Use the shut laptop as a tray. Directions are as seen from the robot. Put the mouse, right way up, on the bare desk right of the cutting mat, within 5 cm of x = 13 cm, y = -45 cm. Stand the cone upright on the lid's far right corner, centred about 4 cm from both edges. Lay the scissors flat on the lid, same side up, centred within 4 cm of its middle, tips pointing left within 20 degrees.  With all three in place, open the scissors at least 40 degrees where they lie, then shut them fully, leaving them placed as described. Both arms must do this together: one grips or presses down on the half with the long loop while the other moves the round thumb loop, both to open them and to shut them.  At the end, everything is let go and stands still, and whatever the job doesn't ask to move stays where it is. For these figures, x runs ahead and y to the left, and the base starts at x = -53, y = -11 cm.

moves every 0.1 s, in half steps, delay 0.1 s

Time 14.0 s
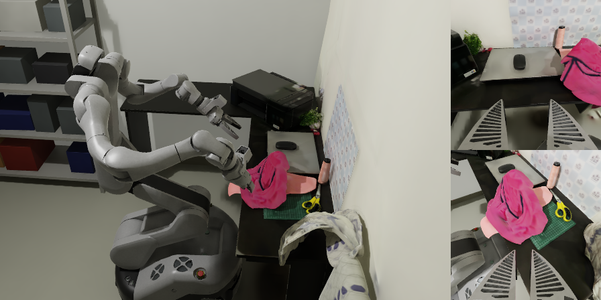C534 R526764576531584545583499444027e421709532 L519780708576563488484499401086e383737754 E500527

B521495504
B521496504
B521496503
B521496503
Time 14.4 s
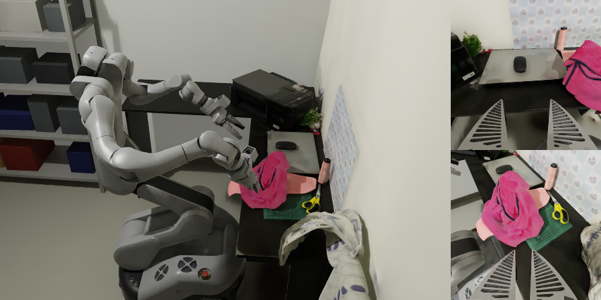C534 R531764576531584545583499445027e427709531 L523780708576563488485499401086e387737753 E500527

B521496503
B521495504
B521495504
B521495503
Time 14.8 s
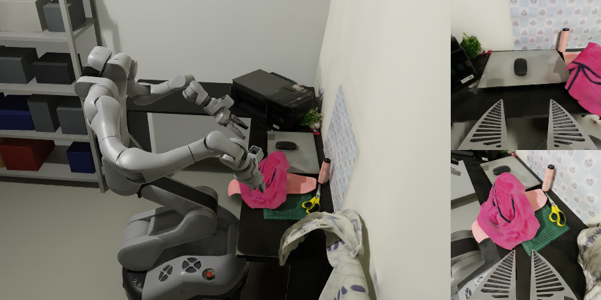C534 R537764576530584546584499445027e432709530 L528780708576563488486499401086e391737752 E500527

B522496503
B522496503
B522496504
B522496504
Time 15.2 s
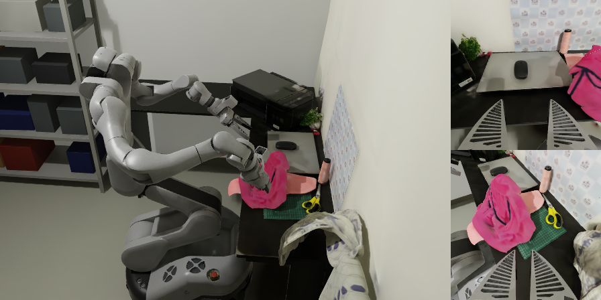C534 R542764576530584546584499446027e438709529 L533780707577563489486499401086e396737751 E500527

B521496504
B521496504
B521495503
B521495503
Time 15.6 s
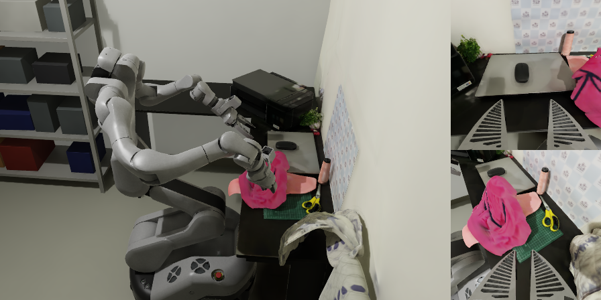C534 R547764576530584546585499447027e444709529 L537780707577563489487499401086e400737750 E500527

B521495503
B521495504
B521496504
B521496504
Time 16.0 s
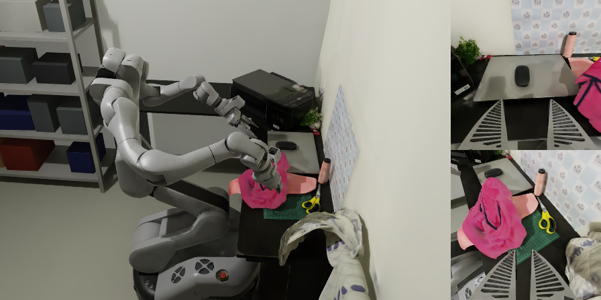C534 R553764576530584546585499447027e449709528 L541780707577563490487499401086e404737749 E500527

B521496503
B521496503
B522496503
B522496504
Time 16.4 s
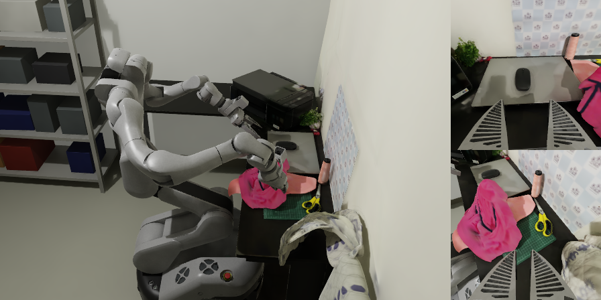C534 R558764576529584546585499448027e455709527 L546780707577563490488499401086e408737748 E500527

B522496504
B521496504
B521495503
B521495503
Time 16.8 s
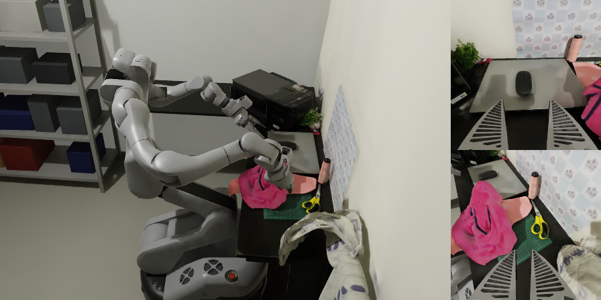C534 R563764576529584547586499448027e461709527 L551780707577563491489499401086e413737747 E500527

B521495503
B521496503
B521496504
B521496504
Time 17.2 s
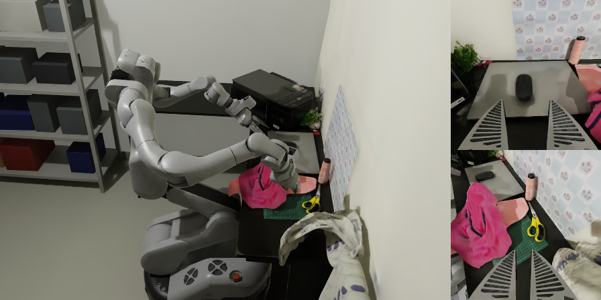C534 R569764576529584547586499449027e466709526 L555780707577563491489499401086e417737746 E500527

B521496504
B522496503
B522496503
B522496503
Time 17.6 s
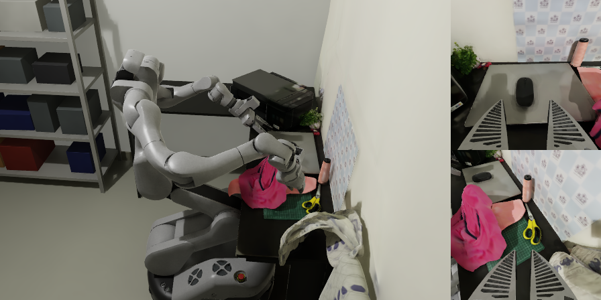C534 R574764576528584547586499449027e472709525 L559780707577563492490499401086e421737745 E500527

B521496504
B521496504
B521496504
B521496503
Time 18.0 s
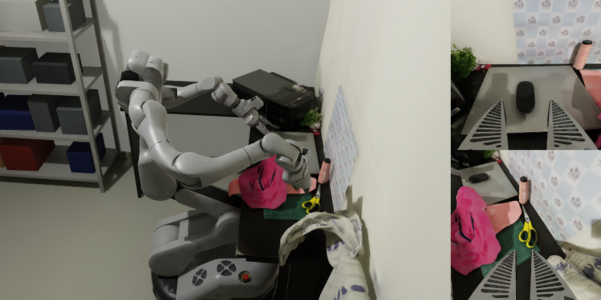C534 R579764576528584547586499450027e478709525 L564780707577563492491499400086e425737744 E500527

B516497502
B512498502
B507498501
hold
